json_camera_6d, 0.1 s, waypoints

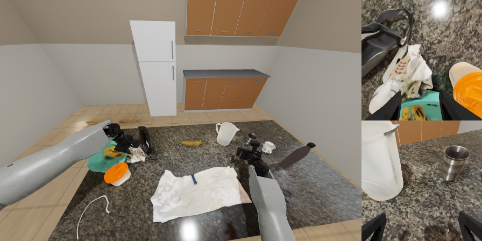R 459 206 717, 26 -22 94, 95 20 -22, 90. L -322 191 655, 15 71 69, -18 71 -68, 45. Base. Camera 743, 1 -77 -64
{"right": {"position": [0.459, 0.206, 0.717], "rotation": [0.142, -0.953, -0.268, 0.955, 0.203, -0.217], "gripper": 0.090}, "left": {"position": [-0.322, 0.191, 0.655], "rotation": [0.973, 0.026, -0.231, -0.181, 0.707, -0.683], "gripper": 0.045}, "base": [0.000, 0.000, 0.000]}

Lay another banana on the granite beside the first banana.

{"right": {"position": [0.461, 0.203, 0.720], "rotation": [0.126, -0.954, -0.272, 0.967, 0.179, -0.182], "gripper": 0.089}, "left": {"position": [-0.337, 0.189, 0.655], "rotation": [0.982, -0.002, -0.189, -0.140, 0.662, -0.736], "gripper": 0.046}, "base": [0.000, 0.000, 0.000]}
